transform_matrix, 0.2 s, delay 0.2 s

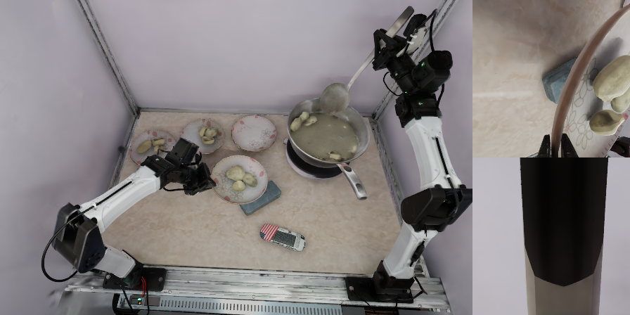R 578 -320 529, 87 41 27, 44 -90 -6, 9. L 283 154 159, 19 -55 -81, 30 -75 58, 6. Camera -127 42 965, 54 4 -84, 5 -100 -1
right matrix: -0.220 0.441 0.870 0.578 -0.178 -0.895 0.408 -0.320 0.959 -0.065 0.275 0.529; gripper: 0.009
left matrix: 0.934 0.305 0.187 0.283 0.357 -0.753 -0.554 0.154 -0.028 0.584 -0.811 0.159; gripper: 0.006

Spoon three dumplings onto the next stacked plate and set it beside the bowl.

right matrix: -0.220 0.442 0.870 0.578 -0.178 -0.895 0.410 -0.320 0.959 -0.064 0.275 0.530; gripper: 0.000
left matrix: 0.855 0.409 0.320 0.248 0.519 -0.681 -0.516 0.211 0.007 0.608 -0.794 0.146; gripper: 0.000
